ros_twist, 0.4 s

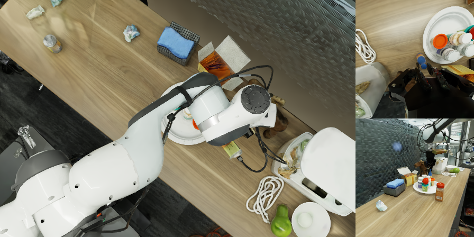R 696 -186 100, 0 0 -100, 12 99 0, 27. Camera 451 -186 1212, 11 11 -99, 72 -69 0

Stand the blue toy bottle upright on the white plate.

twist: {linear: {x: 0.000, y: 0.000, z: 0.000}, angular: {x: 0.00, y: 0.00, z: 0.00}}
gripper: {position: 0.000}
